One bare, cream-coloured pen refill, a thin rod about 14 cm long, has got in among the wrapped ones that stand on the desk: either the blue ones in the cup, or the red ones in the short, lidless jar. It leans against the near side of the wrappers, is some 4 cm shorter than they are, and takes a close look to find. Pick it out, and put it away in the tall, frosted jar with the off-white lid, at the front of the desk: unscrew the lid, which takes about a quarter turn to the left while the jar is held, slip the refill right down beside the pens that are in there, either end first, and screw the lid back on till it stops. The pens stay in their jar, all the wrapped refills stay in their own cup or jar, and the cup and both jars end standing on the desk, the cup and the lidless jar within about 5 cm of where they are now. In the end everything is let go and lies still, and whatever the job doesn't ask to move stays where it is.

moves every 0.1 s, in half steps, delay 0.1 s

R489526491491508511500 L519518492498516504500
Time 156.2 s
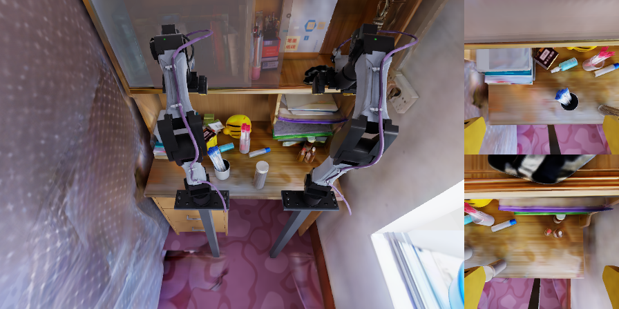C554 R587621408500587549600501498093 L460623411501589546600500498093

R479554483483518521500 L539536486496530508500
R469576475475526531500 L554548481498544511500
R461578473475530535500 L558538479504550514500
R455570475479530538500 L556530480507552514500
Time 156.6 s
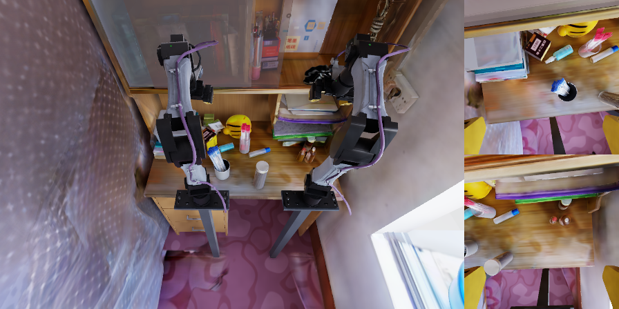C554 R585632404495593536599510487093 L467633407506592539598502481093

R452566474479532538500 L557528484508554516500
R451564477482532538500 L558534486507554514500
R450564478482532538500 L555540485505554516500
R451564480480532539500 L554538484507552514500
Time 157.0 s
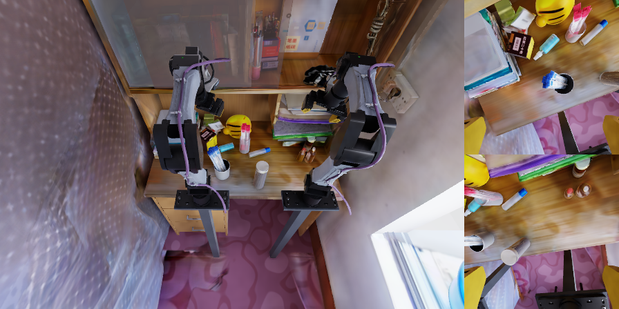C554 R580644400486596524593521472093 L476639404511593536591506458093

R451564480480534539500 L555536485507552514500
R451564480480534539500 L555536485506552513500
R451566480479534540500 L553538486506552513500
R452566481479534540500 L553540486506552513495
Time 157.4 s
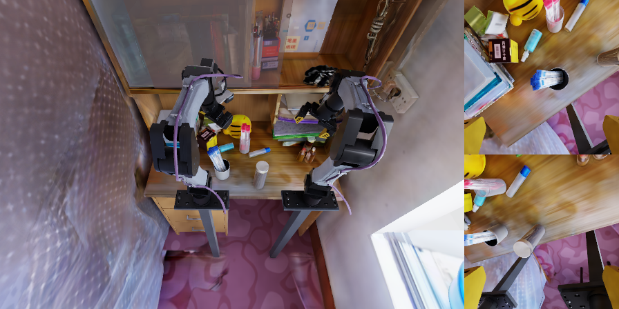C554 R574657395473595514583531454093 L485648400514594530576510435093

R453566483479534540500 L555540485506552513495
R453568483477534541500 L555538485505552511500
R454570485475534543500 L555540485505552511500
R457570485473536542500 L555544485503552512500
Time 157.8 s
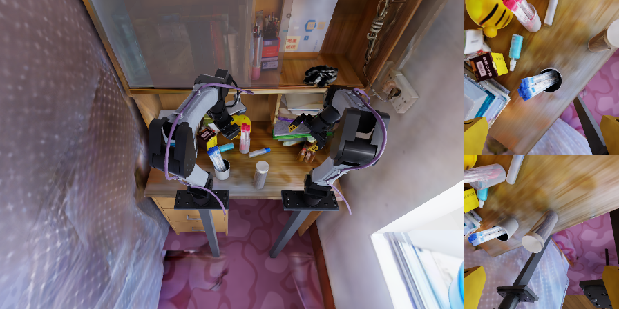C554 R567671391457590506568537436093 L495657396516596525552513416089

R457570485473536542500 L557550484500552512500
R457566490474536541500 L556552487499552513500
R458562491475538543500 L555552485499552513500
R460556498475538543500 L557552484499552513500
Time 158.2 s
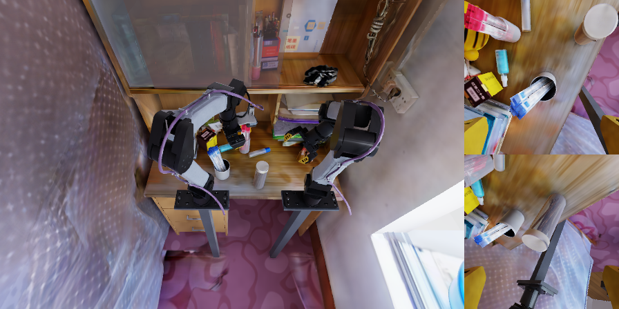C554 R562682387444583501552536423093 L502664393516597519530514406089

R462554501474538544500 L557552484499552513500
R463550503473536542500 L557554484499552513495
R464550504473536542500 L554554484499552513495
R464546504473536542500 L551550483499552513500
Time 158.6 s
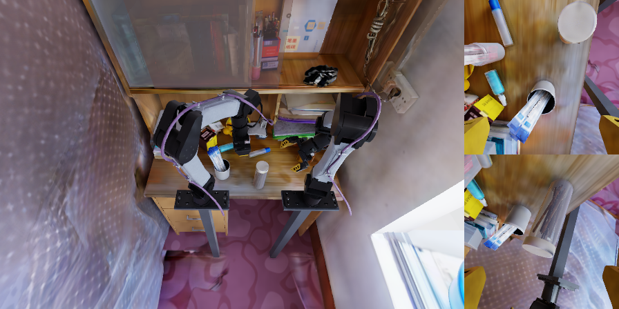C554 R557694386429571500530530410093 L513674389513598512500512401085

R464546504474538544500 L550548481498552511500
R464544504474538544500 L548546483498552511500
R467544505472538545500 L547544484496554512500
R468544506472538545500 L545540485496554512500
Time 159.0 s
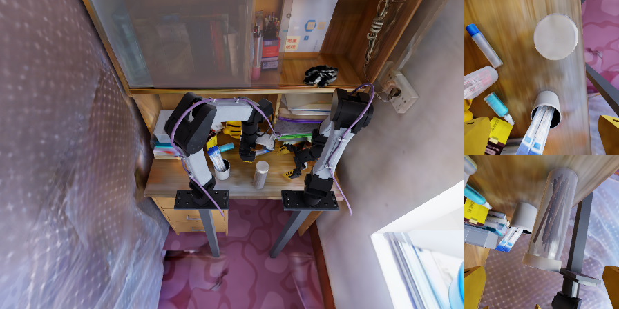C554 R553703385420559502514521403093 L519681387510599507477509403084

R468542506473538542500 L544532488496554512500
R476522507481530534500 L537512497500540507500
R478516507482528531500 L536506500501536504500
R479514509484526530500 L532506498501534504500
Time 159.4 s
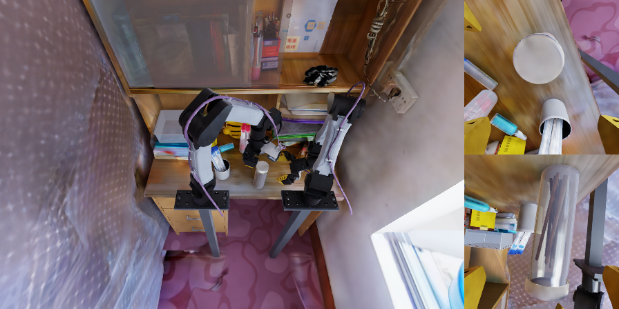C554 R550712385412547508496510401093 L525687384505600503454505411084

R479516502479524530500 L530510495499534506500
R481508500482520527500 L526508495499528506500
R487496502487514520500 L522504497499524506500
R489488502490510518500 L522502497501522504500
